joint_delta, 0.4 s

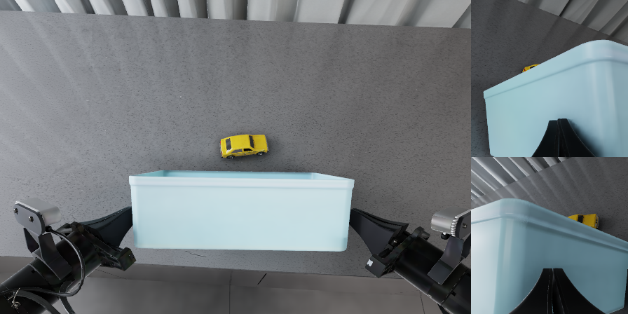R joints 1 50 -35 69 42 -38, 241 -152 200, 68 64 -35, 36 -71 -61, 0. L joints 0 46 -35 -62 42 35, 239 182 202, 73 -56 -39, -31 -78 54, 0. Camera 112 22 686, 42 1 -91, 2 -100 0

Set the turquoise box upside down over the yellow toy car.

R511545420497580739500 L464553426458563275500
